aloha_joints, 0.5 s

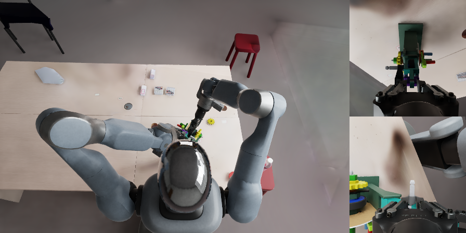R joints 71 80 -130 86 -74 38 71, 375 -58 243, -49 34 -80, -69 41 60, 15. L joints -99 -71 108 -138 15 0 24, 368 -18 302, 52 -35 -78, 55 83 -1, 21. Camera -116 27 1247, 52 0 -85, 2 -100 1
[-1.729, -1.237, 1.890, -2.408, 0.258, -0.003, 0.425, 0.20, 1.244, 1.389, -2.263, 1.494, -1.297, 0.671, 1.241, 0.15]

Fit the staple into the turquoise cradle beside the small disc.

[-1.695, -1.246, 1.889, -2.402, 0.276, 0.019, 0.436, 0.00, 1.244, 1.389, -2.264, 1.491, -1.298, 0.671, 1.246, 0.00]
